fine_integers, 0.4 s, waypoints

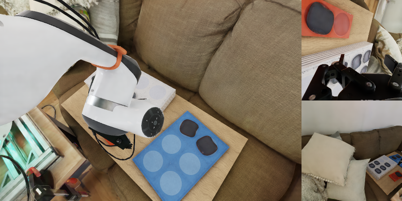R 330 -143 347, -7 77 -63, -18 61 77, 87. Camera 278 -518 880, 30 42 -86, 70 -71 -11
33020,-14299,34666,-3037,28021,13405,8722

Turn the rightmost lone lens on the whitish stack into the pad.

37224,-13528,34756,5068,29907,14940,8780
